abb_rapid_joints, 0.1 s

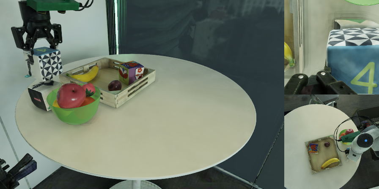R joints 0 -4 19 -137 2 130 -75, 447 161 166, -5 0 -100, -100 -7 5, 71. Camera 147 -429 368, 72 49 -49, 57 -82 3
MoveAbsJ [0.0,-3.9,19.1,-136.6,2.0,130.1,-75.0], vmax, fine, tool0;
g_MoveTo 71.2;

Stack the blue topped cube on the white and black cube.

MoveAbsJ [0.5,-7.1,19.7,-144.0,2.3,137.2,-72.7], vmax, fine, tool0;
g_MoveTo 30.6;
